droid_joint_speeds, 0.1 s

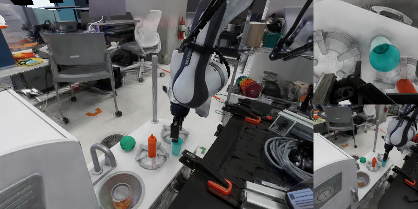R joints -12 58 0 -116 -7 175 -25, 515 -89 101, 1 0 -100, -36 93 0, 75. Camera 240 375 568, 54 -66 -52, -77 -63 0

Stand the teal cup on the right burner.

[0.00, 0.19, 0.00, 0.20, -0.01, -0.01, 0.01, 0.15]
